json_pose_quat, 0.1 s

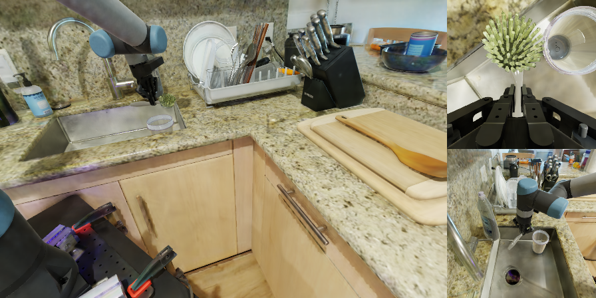R 589 361 200, 11 -5 -99, -94 -33 -9, 7. Camera 64 -405 509, 66 52 -54, 59 -81 -6
{"arm": {"position": [0.589, 0.361, 0.200], "rotation": [0.013, -0.814, 0.578, -0.060], "gripper": 0.007}}

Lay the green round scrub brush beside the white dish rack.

{"arm": {"position": [0.605, 0.297, 0.204], "rotation": [0.025, -0.709, 0.700, -0.084], "gripper": 0.000}}
